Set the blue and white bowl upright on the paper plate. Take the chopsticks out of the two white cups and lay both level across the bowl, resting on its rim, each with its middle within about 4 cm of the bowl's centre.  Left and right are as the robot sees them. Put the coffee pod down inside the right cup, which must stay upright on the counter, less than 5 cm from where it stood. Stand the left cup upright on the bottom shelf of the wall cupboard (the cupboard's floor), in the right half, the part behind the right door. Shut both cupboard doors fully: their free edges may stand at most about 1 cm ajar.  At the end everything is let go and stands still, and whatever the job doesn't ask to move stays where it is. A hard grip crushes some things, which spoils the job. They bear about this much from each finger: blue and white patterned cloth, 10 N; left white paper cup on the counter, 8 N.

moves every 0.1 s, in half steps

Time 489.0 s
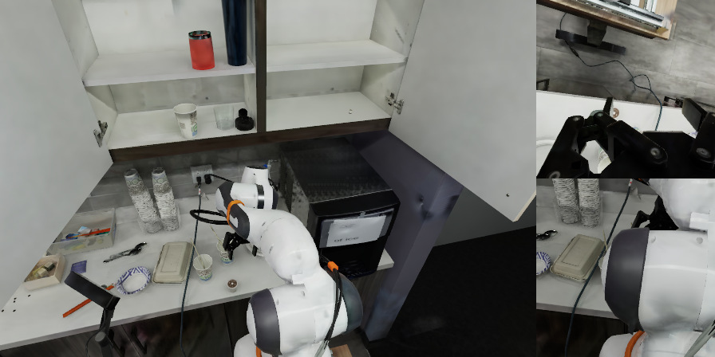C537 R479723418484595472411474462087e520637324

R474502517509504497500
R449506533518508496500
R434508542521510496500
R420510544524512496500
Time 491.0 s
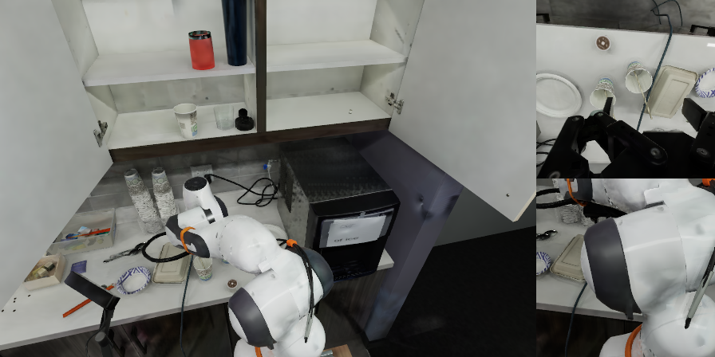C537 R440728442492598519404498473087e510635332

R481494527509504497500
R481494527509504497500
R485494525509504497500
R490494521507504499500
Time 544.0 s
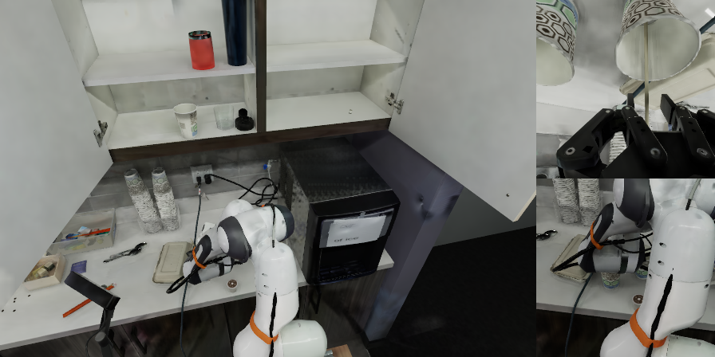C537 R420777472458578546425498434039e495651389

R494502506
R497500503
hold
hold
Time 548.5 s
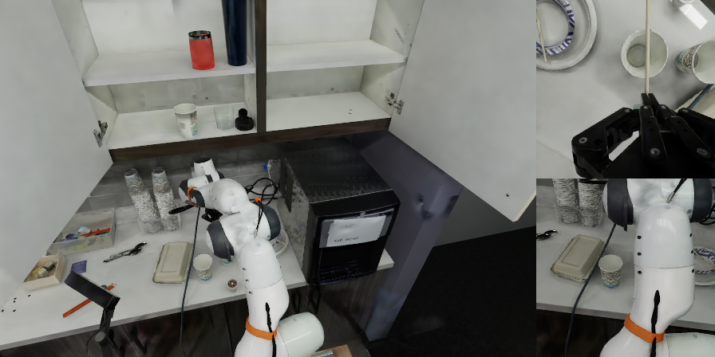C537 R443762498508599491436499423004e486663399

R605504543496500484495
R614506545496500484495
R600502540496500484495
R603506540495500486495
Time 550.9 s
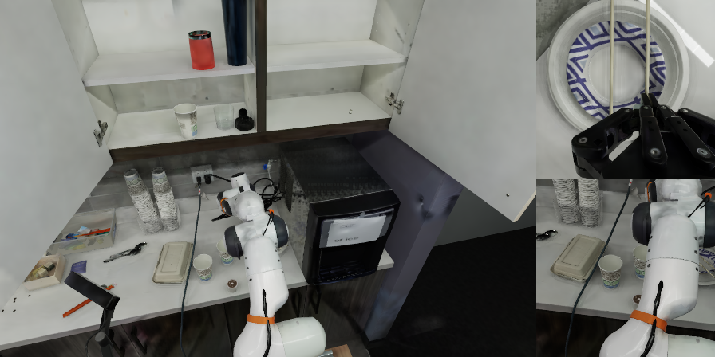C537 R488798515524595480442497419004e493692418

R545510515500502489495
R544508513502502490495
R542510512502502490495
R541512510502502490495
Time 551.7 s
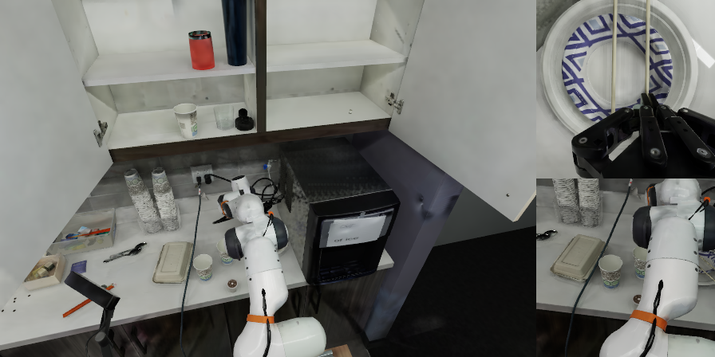C537 R488802515524595480442497419004e493695419

R541500510502502490495
R541500510502502490495
R541500510502502490495
R541500510502502490495
R535500508500504492495
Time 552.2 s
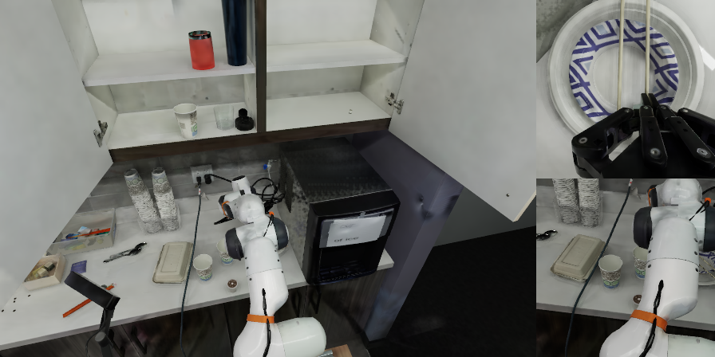C537 R491802516526594480443499418004e493696419

R523498506500504494495
R510496502
R500494497
R494496494
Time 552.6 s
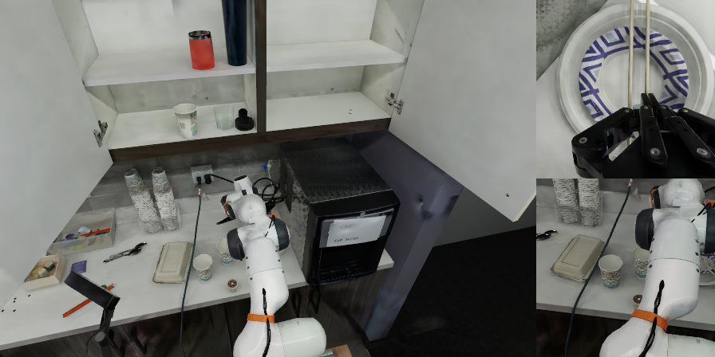C537 R494803517528594480441501419004e494697420

R493496493
R494496494
R496498496
hold
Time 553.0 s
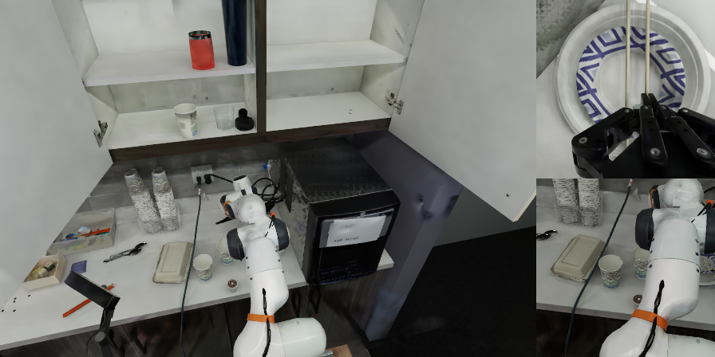C537 R493803517528594480441500419004e494697420

hold
hold
R499498499500500500514
R499498499500500500510
R500498497500500500510
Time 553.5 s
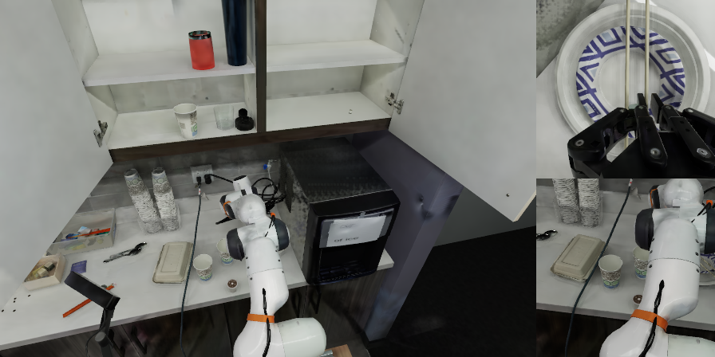C537 R493803517528594480441500419014e494697420

hold
hold
hold
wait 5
R489458505
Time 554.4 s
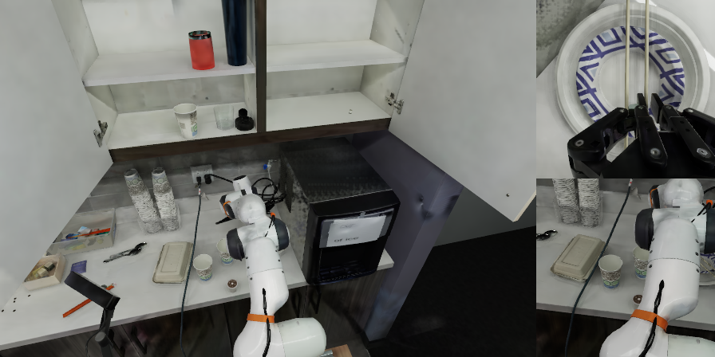C537 R493802517528594480441500419014e494697420

R477418514
R466394491503502503540
R458384468506502506540
R463412436507504510540
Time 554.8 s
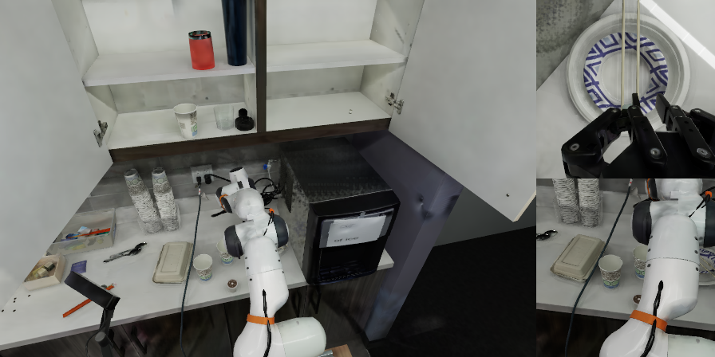C537 R489788517528594482441502420033e493689417

R472440408505506511540
R479464398507506513532
R480480391507506516520
R476484389508506517508
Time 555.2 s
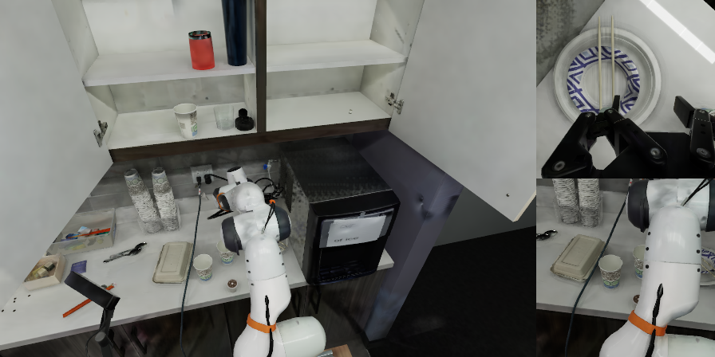C537 R486781504525596484439502421071e494670407

R473484392508508517500
R468486395510508516500
R463488396511508517500
R462490403511508517500
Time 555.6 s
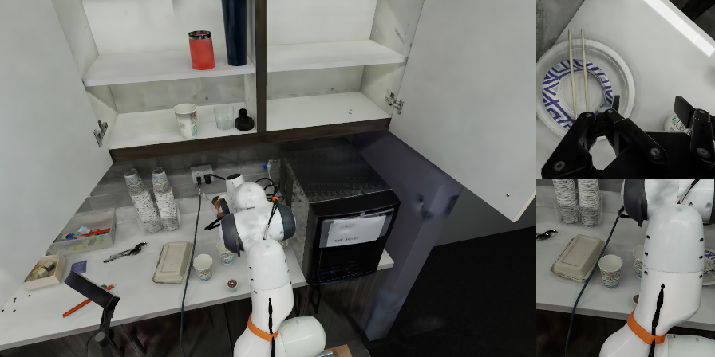C537 R483780489520597486437502422071e496657397

R458494405511508517500
R457496407511508517500
R457498413511508517500
R455502416511508517500
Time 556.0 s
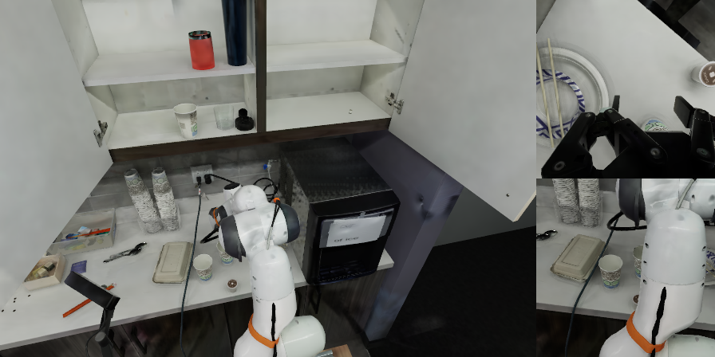C537 R478780475515598490435502424071e497649387

R453504417513510516500
R453504420513510516500
R450504420513508516500
R450504423510508516500
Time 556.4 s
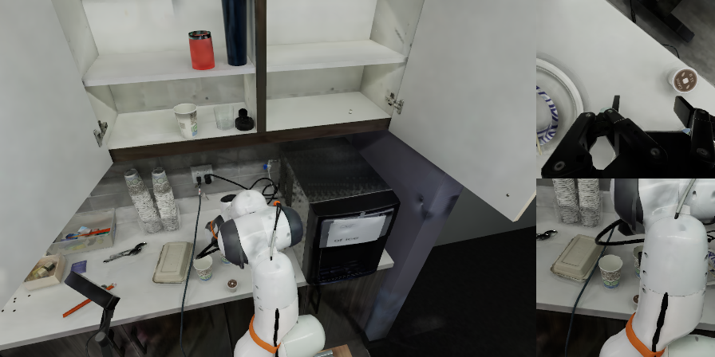C537 R473783461510599493433502426071e498644379

R453502429510508516500
R462498453510508513500
R468496464510508513500
R469494474508506511500
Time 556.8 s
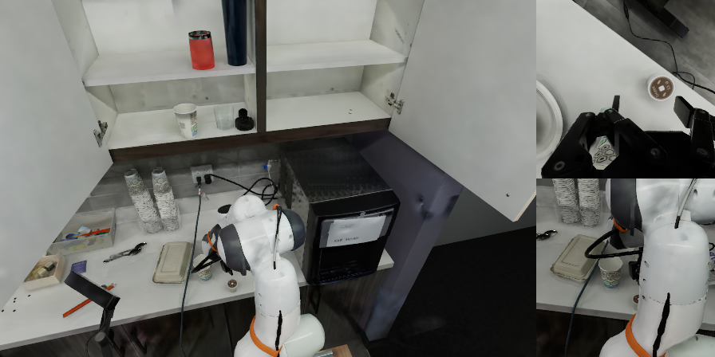C537 R469785451506600495431501427071e499642373

R469494477508506511500
R469492483507506510500
R470490487507506510500
R473490493507506510500
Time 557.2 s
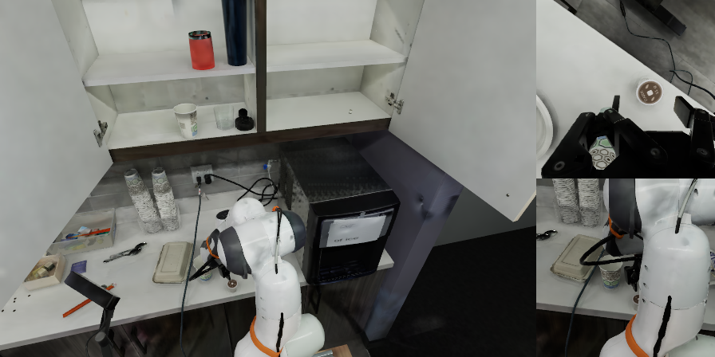C537 R467786446505600497431501428071e500640370

R475488497507506510500
R476488498507506510500
R476488498506506509500
R475488500507504507500
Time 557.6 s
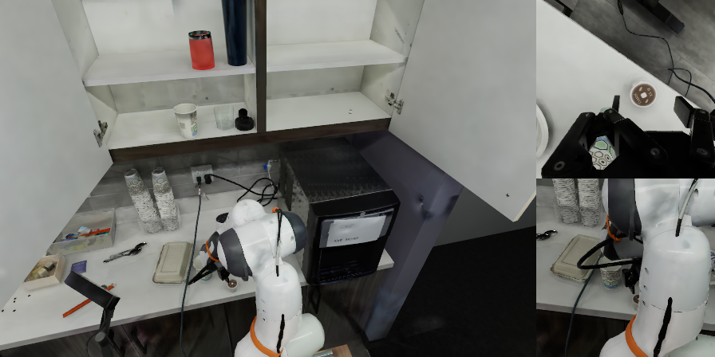C537 R466786443504600497430501428071e500640369

R476488504507504507500
R479486510507504507500
R481486515504504507500
R483486517504504507500
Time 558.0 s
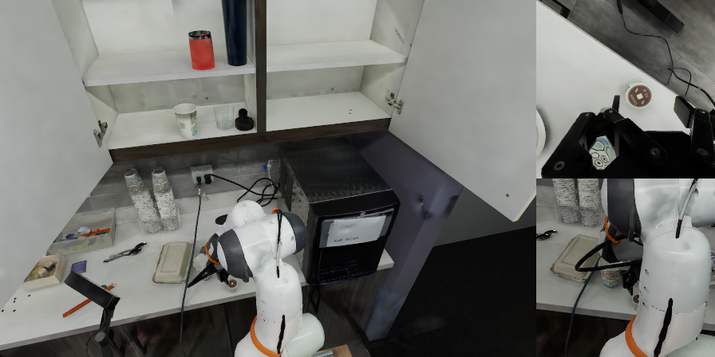C537 R465787442503600498430501429071e500640368

R483486520504504507500
R483486520504504507500
R486486517506502506500
R488490514
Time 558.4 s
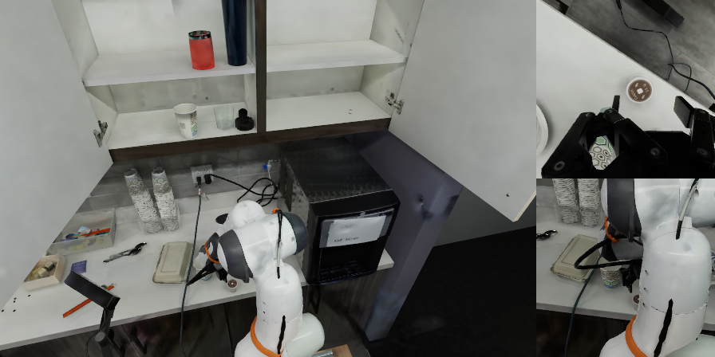C537 R464785443501600499428501430071e500639367

R491494508
R496500504
hold
hold
hold
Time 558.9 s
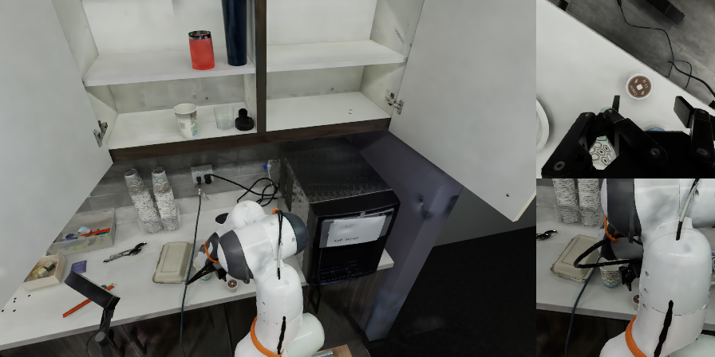C537 R463784444500600501428501430071e500639367

hold
hold
hold
hold
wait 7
